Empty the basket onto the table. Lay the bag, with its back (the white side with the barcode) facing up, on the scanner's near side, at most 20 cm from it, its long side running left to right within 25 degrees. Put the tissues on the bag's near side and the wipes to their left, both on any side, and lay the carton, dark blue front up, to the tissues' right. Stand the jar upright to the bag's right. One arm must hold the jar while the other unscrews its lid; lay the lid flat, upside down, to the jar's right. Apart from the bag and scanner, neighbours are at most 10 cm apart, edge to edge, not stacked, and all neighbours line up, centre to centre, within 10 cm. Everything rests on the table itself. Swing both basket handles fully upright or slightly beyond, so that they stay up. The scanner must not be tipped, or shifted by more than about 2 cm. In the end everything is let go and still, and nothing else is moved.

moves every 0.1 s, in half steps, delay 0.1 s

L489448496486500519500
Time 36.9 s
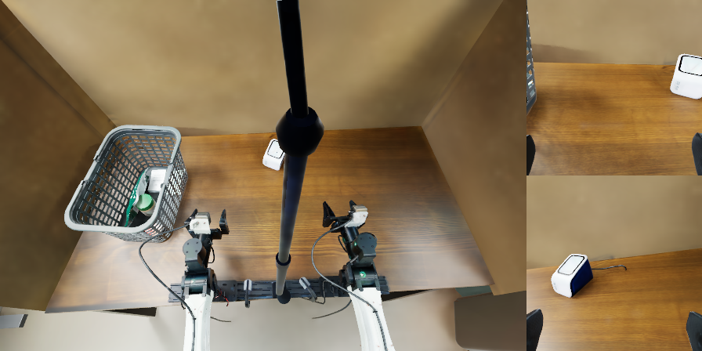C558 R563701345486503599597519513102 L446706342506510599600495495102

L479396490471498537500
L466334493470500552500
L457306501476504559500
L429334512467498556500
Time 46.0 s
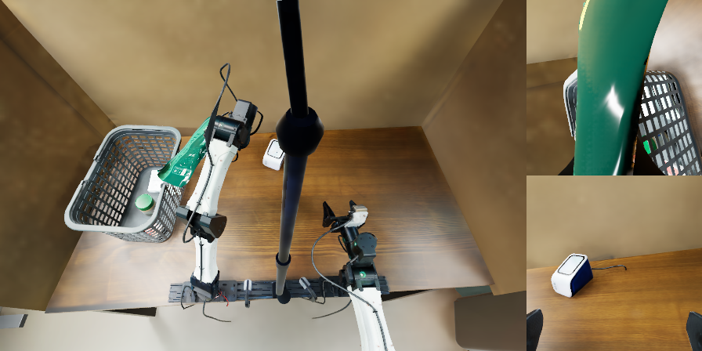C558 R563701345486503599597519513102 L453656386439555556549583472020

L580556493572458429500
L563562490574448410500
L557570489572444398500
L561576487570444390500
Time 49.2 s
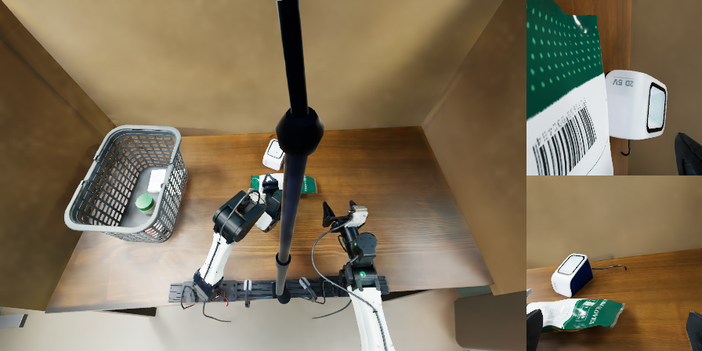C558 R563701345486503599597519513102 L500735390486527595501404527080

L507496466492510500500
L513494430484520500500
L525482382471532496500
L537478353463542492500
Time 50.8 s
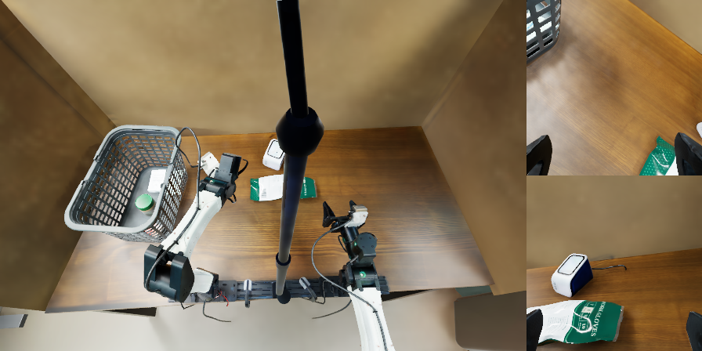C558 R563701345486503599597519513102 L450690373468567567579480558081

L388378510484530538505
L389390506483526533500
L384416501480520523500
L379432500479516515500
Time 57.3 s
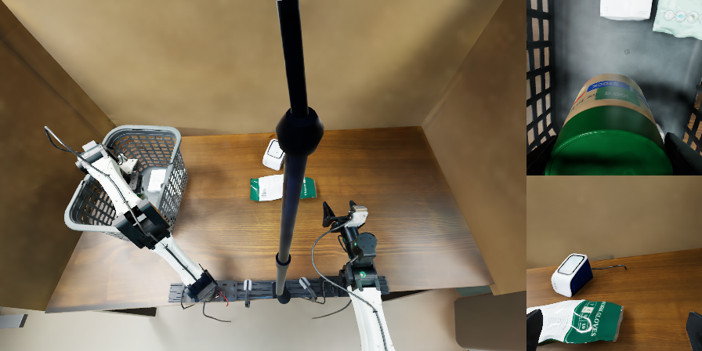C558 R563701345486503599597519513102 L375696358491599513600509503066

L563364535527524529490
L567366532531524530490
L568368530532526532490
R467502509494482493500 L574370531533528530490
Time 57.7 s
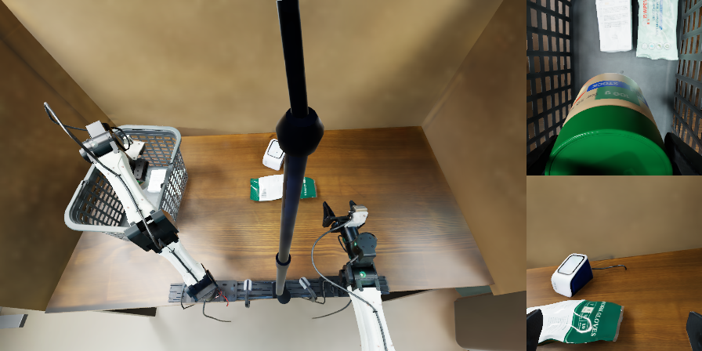C558 R563701345486503599597519513102 L387674362480594529597523494066

R432506519489464488500 L579372532535530529490
R405510525484448483500 L597396532531534522490
R391498524490440482500 L612414533528538516490
R384484523499436484500 L625454538516544507490
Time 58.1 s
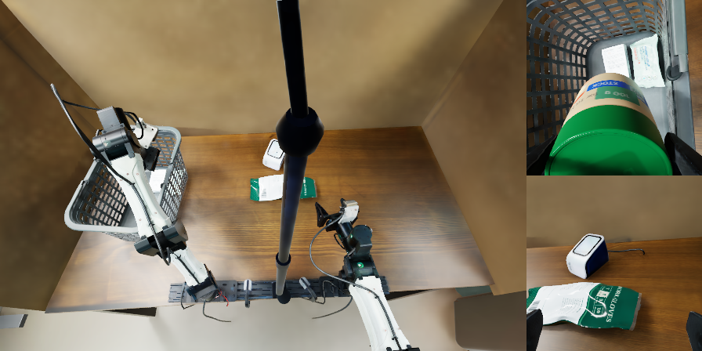C558 R555706349471513595595516527102 L402655365474583549591538484066

R380484524500434484500 L633492538504546499490
R378488525505434485500 L635530538490548492490
R377486525512432487500 L637556535481548488490
R374490524518432490500 L644574530474548485490
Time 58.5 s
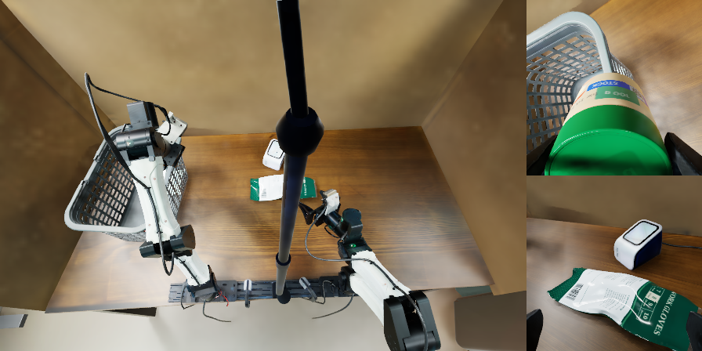C558 R538708355444520581583511555102 L423652369486582556585539464066

R374494522523432491500 L649584527470550484490
R372496522529432494500 L660598520466552483490
R372500522534434497500 L668610518462552484490
R379504518538438498500 L671626514456552487490
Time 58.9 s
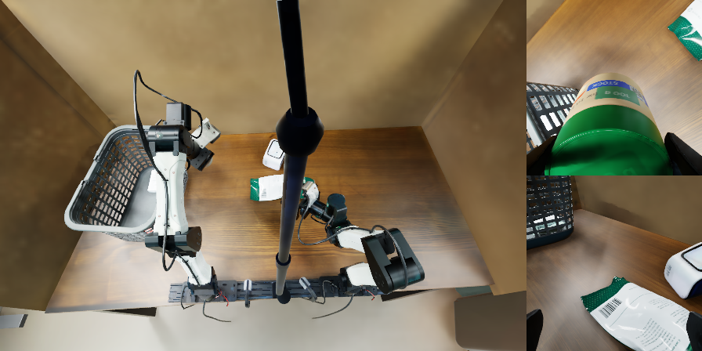C558 R519709361422515560561502579102 L447662371505589545574527438066

R386508513543442499500 L672630507455552490490
R423502503531458499500 L657640498459546491490
R457498493518474500500 L646650492461542492490
R479488490513486501500 L594650491472528494490
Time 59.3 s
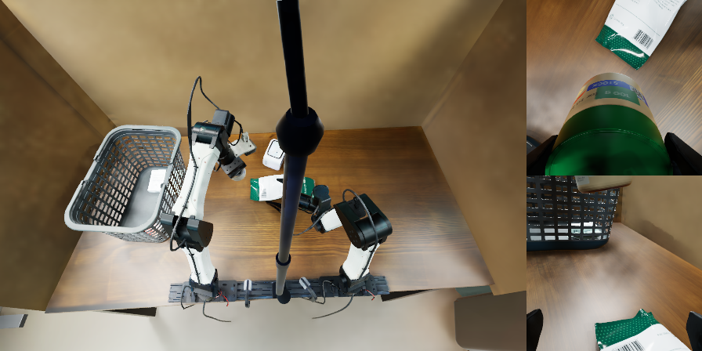C558 R504712365409507542541488591102 L472681370516596523556510417066

R485488495508490500500 L553646497481516496490
R485492497506492501500 L521598493487508497490
R487492499506494501500 L512544491491506498490
R489496498504496501500 L516506499499506494490
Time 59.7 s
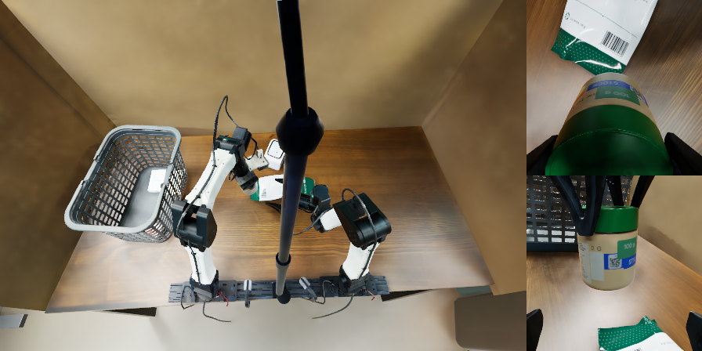C558 R503711364408505538537485592102 L480702369517598511550501413066

R494496499 L516502500501506494490
R496496501 L516500500501506494490
L516502500501506494490
L514502499499506496490
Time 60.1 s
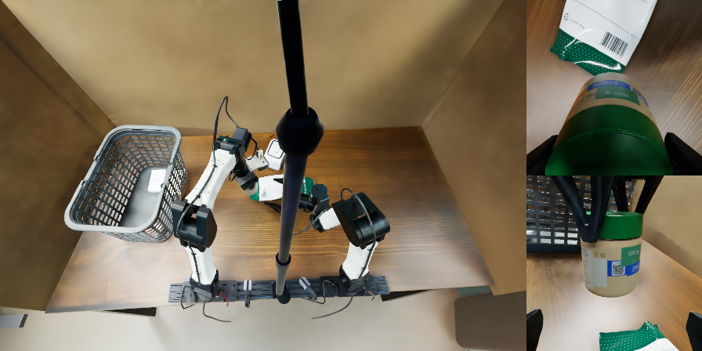C558 R502711364407505537536484592102 L480702370518598512549501413066

L510502498
L508502498
L504504499
hold
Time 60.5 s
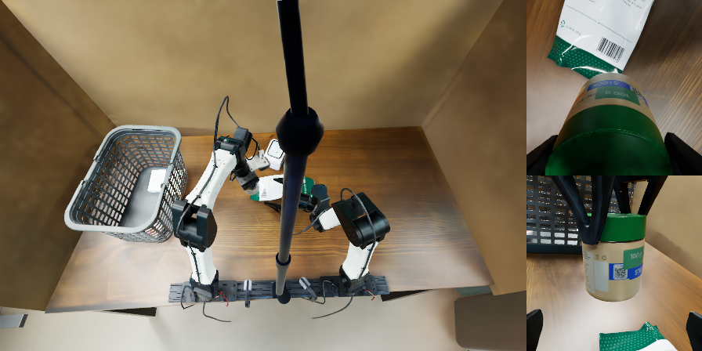C558 R502710364407504537536484592102 L481702369520597511547501412066

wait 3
R481494506
R461486511
R443490521
R439500532
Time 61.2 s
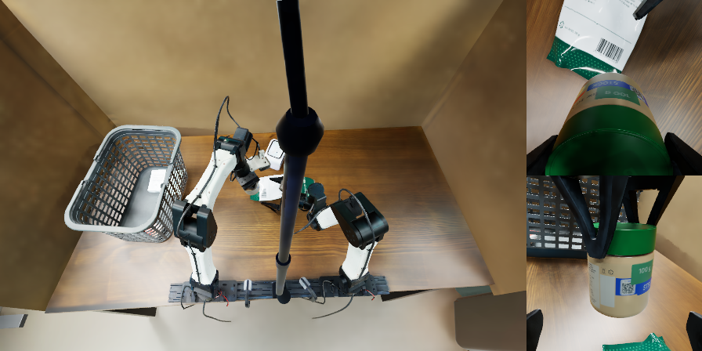C558 R497708364406503534533483593102 L482702369520597511547500412066

R437508538496508499500
R439510540495508497500
R449506538496508499500
R473504528498510498500
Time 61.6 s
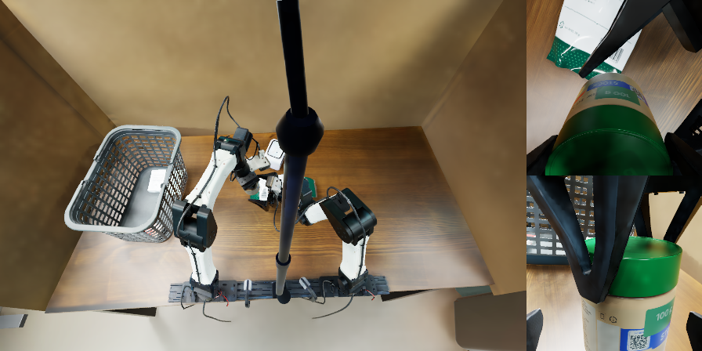C558 R485709368406504533531482593102 L482702369520597511547500412066

R492506518496510499500
R503506514496508499500
R505506511496506499500
R504506509496506499500
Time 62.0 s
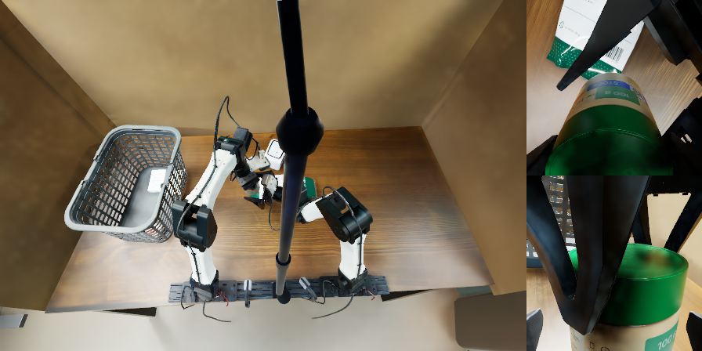C558 R482709370406504534533482593102 L482702369520597511547500412066

R504506509496506499500
R504506507
R503504505
R501502504
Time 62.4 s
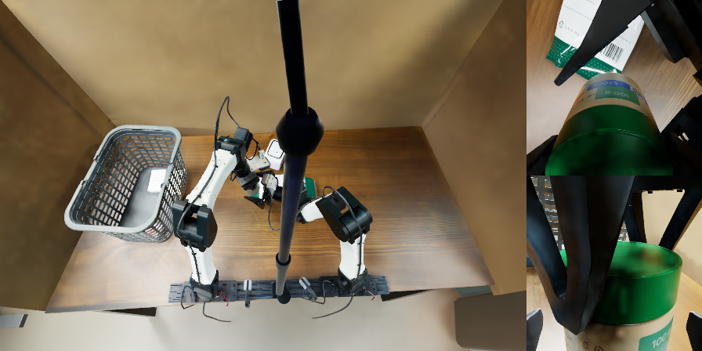C558 R483709371407505536535483592102 L482702369520597511547500412066

hold
hold
hold
hold
R500500500500500500460
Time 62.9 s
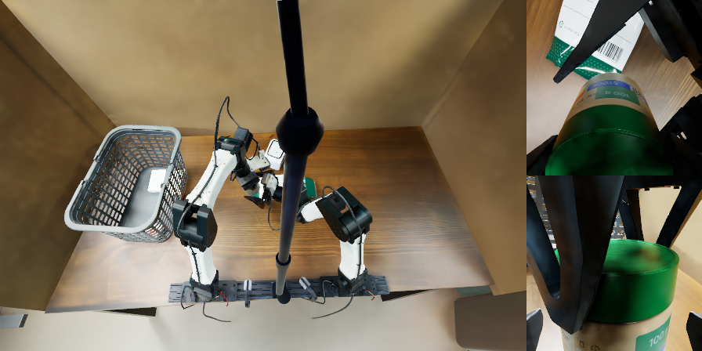C558 R483710371407505537536484592102 L482702369520597511547500412066

R500500500500500500460
R502500500500500500460
R502500500500500500460
R502500500500500500460
